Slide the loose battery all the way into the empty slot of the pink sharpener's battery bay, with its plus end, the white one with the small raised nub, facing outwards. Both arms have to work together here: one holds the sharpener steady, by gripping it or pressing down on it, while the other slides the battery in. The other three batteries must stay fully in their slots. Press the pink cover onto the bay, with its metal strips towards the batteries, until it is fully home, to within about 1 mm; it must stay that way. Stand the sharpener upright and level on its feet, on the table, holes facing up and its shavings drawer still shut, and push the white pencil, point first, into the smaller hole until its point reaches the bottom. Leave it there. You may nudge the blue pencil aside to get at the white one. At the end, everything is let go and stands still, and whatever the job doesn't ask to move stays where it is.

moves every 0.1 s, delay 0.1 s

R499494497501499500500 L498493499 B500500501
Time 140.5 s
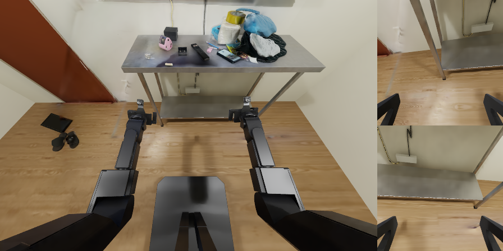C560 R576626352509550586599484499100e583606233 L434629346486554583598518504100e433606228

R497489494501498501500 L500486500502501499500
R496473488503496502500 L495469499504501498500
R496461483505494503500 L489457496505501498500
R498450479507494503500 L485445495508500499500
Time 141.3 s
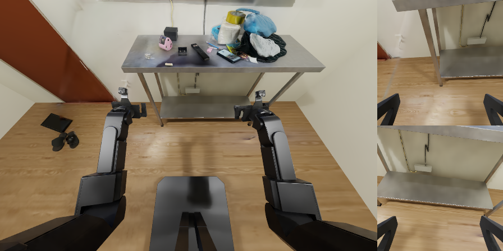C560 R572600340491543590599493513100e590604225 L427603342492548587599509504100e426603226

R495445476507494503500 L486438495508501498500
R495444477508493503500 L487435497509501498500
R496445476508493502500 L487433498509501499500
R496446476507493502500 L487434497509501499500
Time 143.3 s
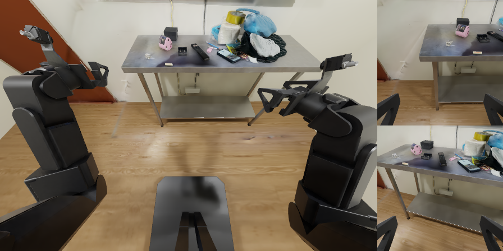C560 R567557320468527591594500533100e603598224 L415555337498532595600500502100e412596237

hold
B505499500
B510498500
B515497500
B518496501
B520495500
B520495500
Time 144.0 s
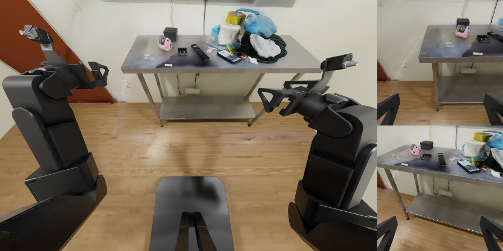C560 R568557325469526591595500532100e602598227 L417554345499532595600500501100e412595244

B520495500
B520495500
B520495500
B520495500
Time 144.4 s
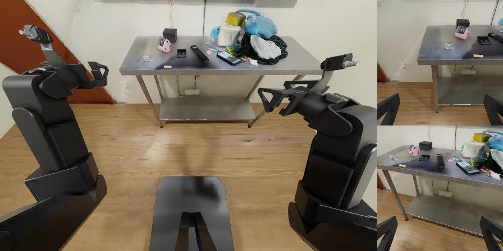C560 R568556321470526592595500531100e601597223 L417554341500532595600500500100e411595241

B520495500
B520495500
B520495500
B520495500
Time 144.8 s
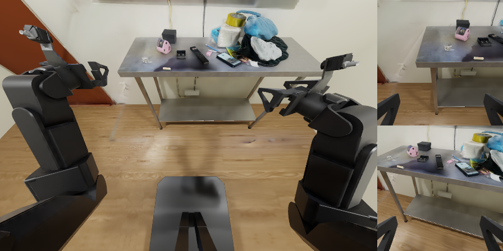C560 R566557319469526591595500532100e600598221 L415555338499532595600500501100e410596237

B520495500
B520495500
B520495500
B520496500
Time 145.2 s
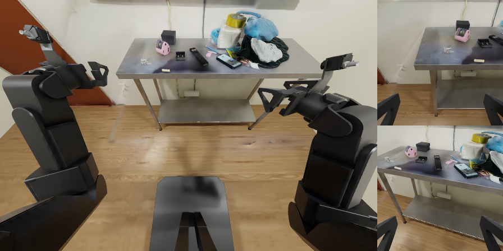C560 R563560325469526591595500532100e597601227 L412558344499532595600500501100e407599244

B520496501
B520496501
B520495500
B520495500
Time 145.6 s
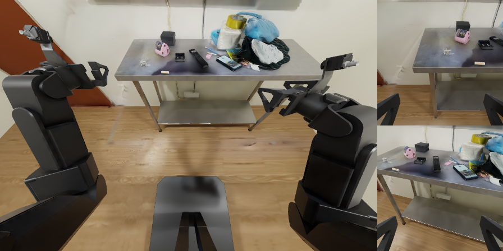C560 R567557321469526591595500532100e601598223 L416555340499532595600500501100e411596239

B520495500
B520495500
B520495500
B520495500
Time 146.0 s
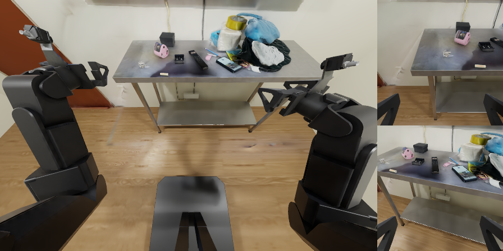C560 R566557319469526591595500532100e601598221 L415555338499532595600500501100e410596237

B520495500
B520495500
B520495500
B520495500
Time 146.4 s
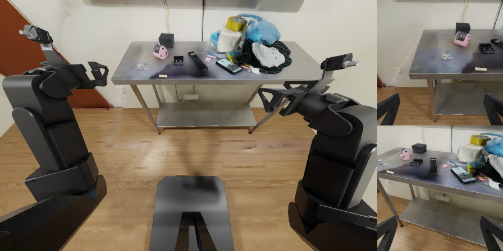C560 R566556321469526591595500532100e600597223 L414554340499532595600500501100e410595239

B520495500
B520495500
B521495500
B521495500
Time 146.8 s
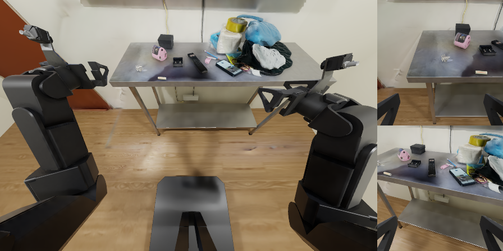C560 R568559322470526592595500531100e601600223 L417556342500532595600500500100e411597241

B521495500
B520495500
B520495500
B520495501
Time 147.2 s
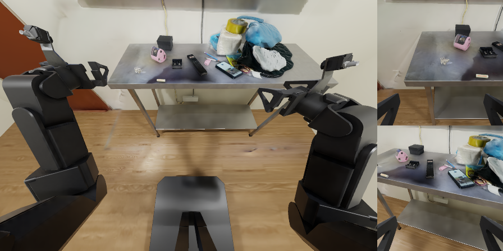C560 R567554319469526591595500532100e600595221 L415552339500532595600500501100e410592238

B520495500
B520495500
B520495500
B520495500
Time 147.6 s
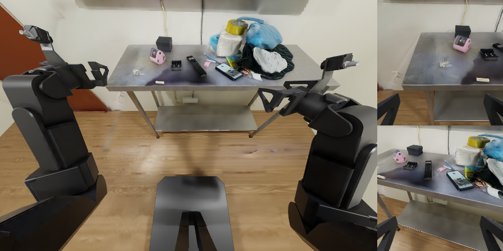C560 R568557321469526591595500532100e602599223 L417555341500532595600500501100e412596240

B520496500
B520496500
B520496500
B520495500
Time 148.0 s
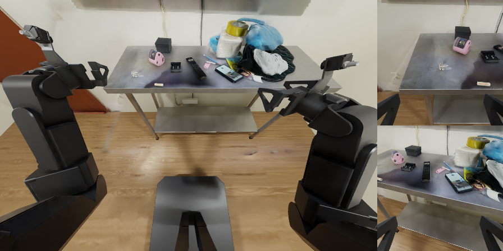C561 R567558321469526591595500532100e602600223 L416556340499532595600500501100e412597239

B520495500
B520495500
B520495501
B520495500
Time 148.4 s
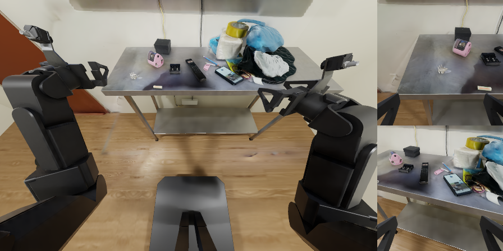C560 R565557320471526592595500530100e598598222 L415555342501532595600500499100e408596241

B520495500
B520495500
B520495500
B520495500
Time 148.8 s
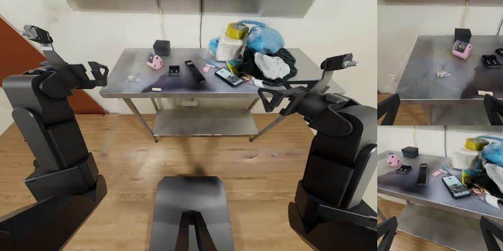C560 R571558321470526592595500531100e604599223 L420556342500532595600500500100e413596241

B520495500
B520495500
B520495500
B520495500
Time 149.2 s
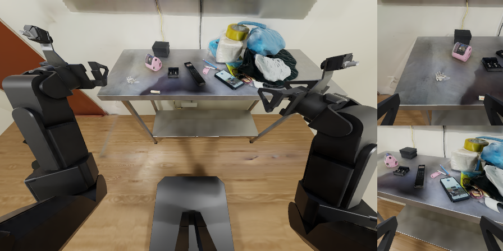C560 R572557320470526592595500532100e606598222 L421555340500532595600500500100e416596239

B520495501
B520495501
B520495500
B520495500
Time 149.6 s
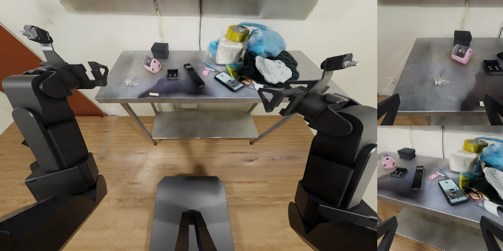C560 R568556322470526592595500531100e601597223 L418553343500532595600500500100e411594242

B520495500
B520495500
B520495500
B520495500
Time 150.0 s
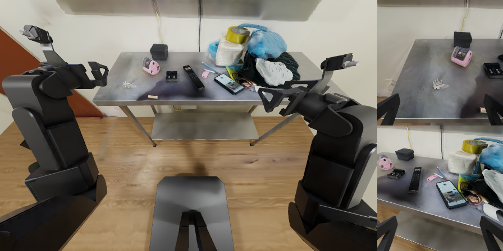C560 R568556322469526591595500532100e601598224 L417554342500532595600500501100e411595241

B520495500
B520496500
B520496500
B521496501
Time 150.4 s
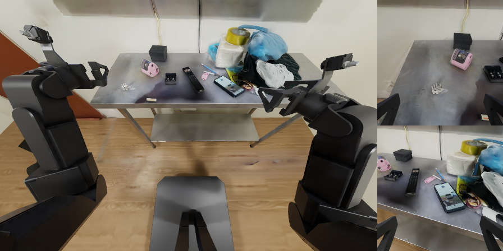C559 R569560320470526592595500531100e602601222 L418558341500532595600500500100e412599240

B521495500
B521495500
B520495500
B520495500
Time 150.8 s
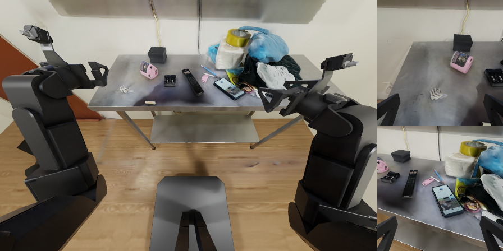C560 R569555321470526592595500531100e601596222 L418553342501532595600500499100e411594242

B520495500
B520495500
B520495500
B520495500
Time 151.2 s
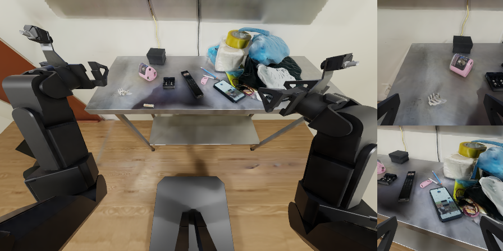C559 R566559326468526591594500533100e601600229 L414557344498532595600500502100e410598243

B520495500
B520495500
B520495500
B520495501
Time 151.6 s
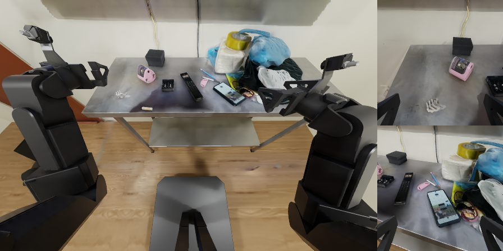C560 R566560321470526592595500531100e599601222 L415558342500532595600500500100e409598241

B520495501
B520495500
B520495500
B520495500
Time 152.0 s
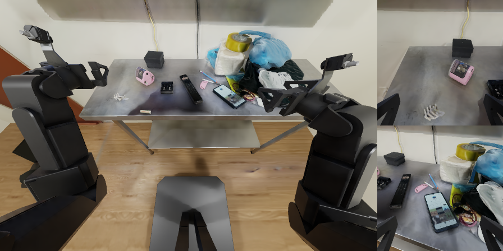C560 R567557323470526591595500532100e601598224 L416555342500532595600500500100e410596242

B520495500
B520495500
B520495500
B520495500
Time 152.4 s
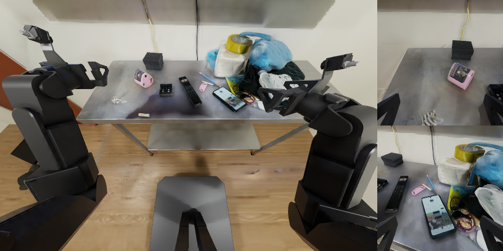C560 R570559319470526592595500531100e603600221 L419557340500532595600500500100e413598239

B520495500
B520495500
B520496500
B520496500
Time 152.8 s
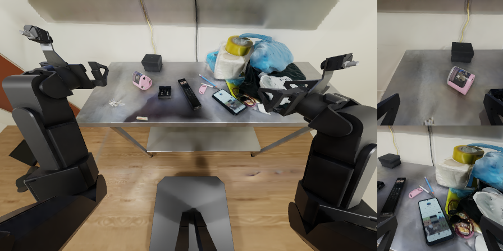C560 R568558321470526592595500531100e601599222 L417556342500532595600500500100e411596241

B520496500
B520495500
B520495500
B520495500
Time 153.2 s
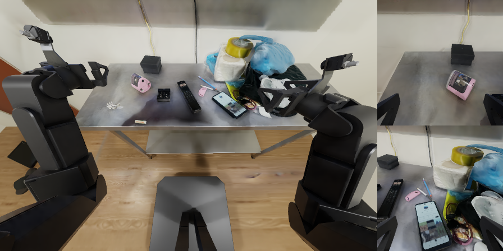C560 R568558321471526592595500530100e600599223 L417556343501532595600500499100e410597242

B515496500
B511497501
B506498500
hold
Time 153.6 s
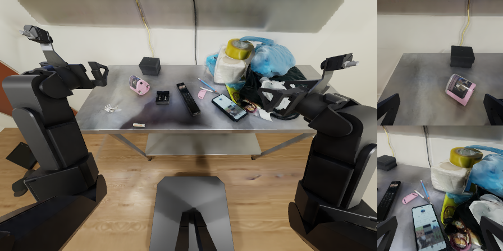C560 R567560323469526591595500532100e601601224 L416558342500532595600500501100e411599241

hold
hold
hold
R494501499499498499460 L501501502498498499500
R488502499498496498460 L501502504496497498500
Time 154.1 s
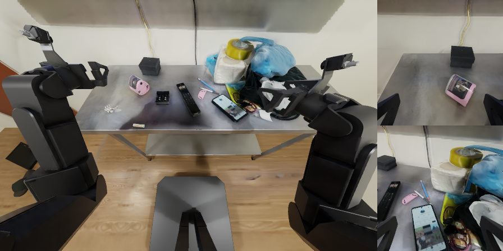C560 R567561322469527591595500532086e601601225 L415559342498534594600499502100e411599243

R474504498497493497460 L505500509494496496500
R463505497496490496475 L508501512492494495500
R468502496497491497490 L509500511494496496500
R468501496498491497500 L508502511493497495500e500493520
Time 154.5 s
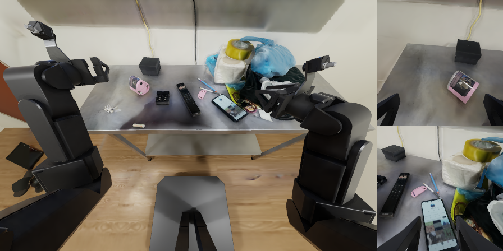C560 R557564321461535585591499542040e600601229 L417559344493542590599495510100e413598249

R464503496496490496500 L505505511490494495500e498490522
R461503496496489497500 L506503513491495497500
R461501496497489497500 L505500514492494496500
R460505495496489496500 L505504513490493495500
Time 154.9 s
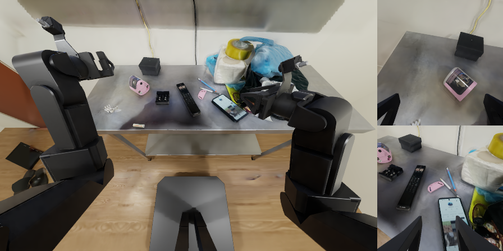C560 R544567319453543577585498553040e598602237 L417561347487555582597491521100e411594258

R461503496497489497500 L511504514491495494500e479475521
R462504497496490497500e500494528 L509504514491495494500e434440516
R462507497495490496500e502491531 L500504511488495500500
R465509497495489494500 L492499510489493504500
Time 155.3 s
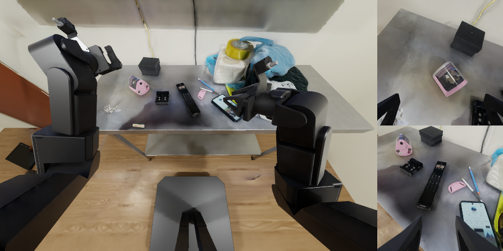C560 R529568317443549566575498566040e595601246 L420564352487567573593484532100e400579266

R467510499495490495500 L504502512490495498500e470434526
R463510499494490496500e494491532 L503506511488495500500
R462509498494490497500e496488534 L496502511490493500500
R464509498497489495500 L499502512490493497500
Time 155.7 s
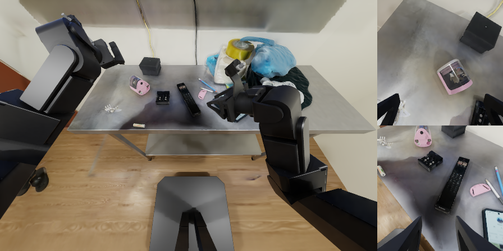C560 R515571316438557555566499576040e593599257 L424565356487578561590483541100e389555275

R465512498496489496500 L499504511489492497500e500456522
R464512497496490497500e492490527 L495501512491492499500
R461510497497489499500e494487528 L494499512491492499500
R464512496499488497500 L499504511489491496500e509469519
